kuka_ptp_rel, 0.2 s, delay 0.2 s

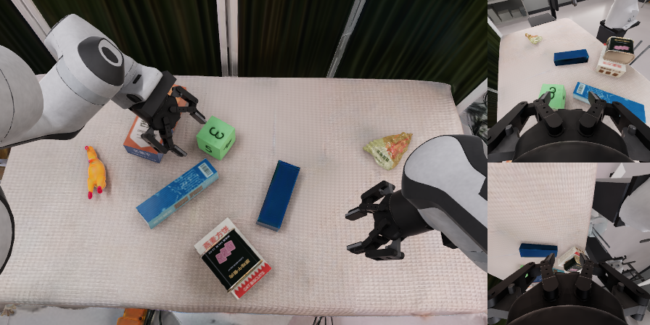R joints -7 -22 -8 -162 30 123 20, 310 -233 178, -8 51 -86, -98 12 16, 54. L joints 6 28 -9 -111 -40 115 96, 539 87 119, -27 -63 -73, -88 46 -6, 81. Camera 168 -22 837, 39 -1 -92, -1 -100 0

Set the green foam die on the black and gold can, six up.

R: PTP_REL {A1 -0.09, A2 -0.06, A3 -0.16, A4 0.02, A5 0.09, A6 0.16, A7 -0.22}
L: PTP_REL {A1 -0.15, A2 0.79, A3 0.14, A4 1.32, A5 0.20, A6 -0.61, A7 -0.10}
L: GRIP(84.6)
